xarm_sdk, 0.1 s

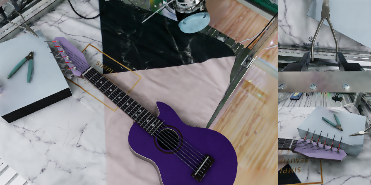R 552 -371 136, -1 0 -100, 100 9 -1, 48. Camera 795 335 758, -40 -24 -88, -61 79 6
arm.set_servo_cartesian([551.6, -370.6, 136.5, -179.7, 0.0, 94.9])
arm.set_gripper_position(368)

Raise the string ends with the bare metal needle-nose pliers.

arm.set_servo_cartesian([547.8, -362.1, 128.6, -179.3, 0.1, 94.5])
arm.set_gripper_position(192)
